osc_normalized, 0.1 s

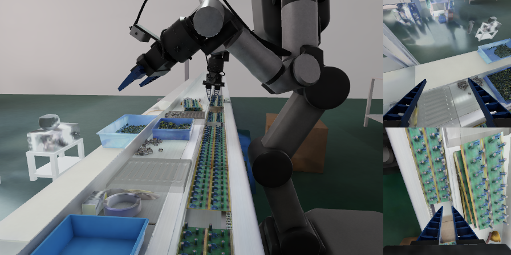R 245 -526 65, 8 9 -99, 99 -14 7, 21. L 439 315 228, 78 -22 -59, -27 -96 0, 101. Camera 203 1094 311, 9 -97 -24, -100 -10 0

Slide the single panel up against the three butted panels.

[-0.009, -0.010, -0.008, -0.010, 0.010, 0.007, 0.60, 0.000, 0.000, 0.000, 0.000, 0.000, 0.000, -1.00]
